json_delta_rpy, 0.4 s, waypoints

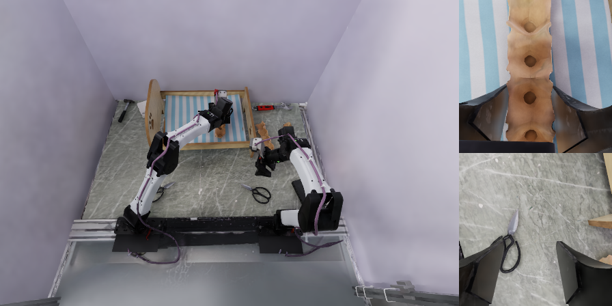R 232 -196 148, 11 69 -72, 98 -18 -2, 66. L 529 -26 118, 82 -6 -57, -2 -100 7, 51. Camera -193 -20 974, 51 -5 -86, 0 -100 6

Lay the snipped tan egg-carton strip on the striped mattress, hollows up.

{"right": {"position": {"x": 0.2, "y": 0.0, "z": 0.0}}, "left": {"position": {"x": 1.7, "y": 4.3, "z": -0.2}, "rotation": {"roll": -0.2, "pitch": -0.1, "yaw": 1.2}, "grip": 0.55}}
